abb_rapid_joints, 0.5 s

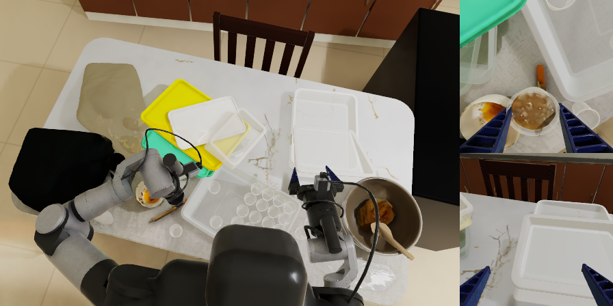R joints 9 -20 5 -135 -10 41 -82, 441 -224 173, 95 14 -28, 16 -99 3, 103. L joints -41 62 -32 -122 69 94 81, 324 215 108, 9 -10 -99, -76 -65 0, 53. Camera 38 22 1218, 38 2 -92, 10 -99 2
T_ROB_R: MoveAbsJ [9.4,-20.3,4.7,-134.7,-9.9,41.1,-81.8], vmax, fine, tool0;
T_ROB_R: g_MoveTo 103.4;
T_ROB_L: MoveAbsJ [-40.6,62.5,-32.4,-121.6,68.9,94.2,81.4], vmax, fine, tool0;
T_ROB_L: g_MoveTo 53.3;

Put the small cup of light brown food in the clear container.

T_ROB_L: MoveAbsJ [-55.5,43.1,-50.2,-114.8,60.2,95.5,66.4], vmax, fine, tool0;
T_ROB_L: g_MoveTo 50.8;
